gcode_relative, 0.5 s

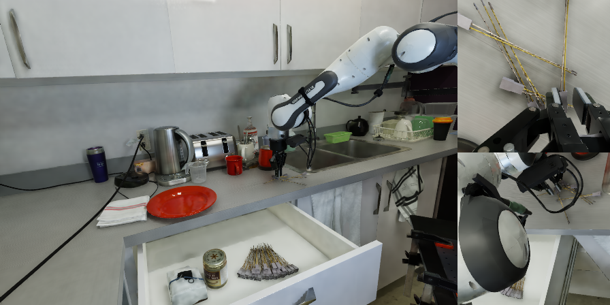R 672 -201 33, 0 0 -100, 12 99 0, 21. Camera 368 707 383, 51 -83 -24, -86 -51 -7

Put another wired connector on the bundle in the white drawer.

G91 G1 X0.3 Y-0.2 Z-6.1 A0.0 B0.0 C0.0 S21.8
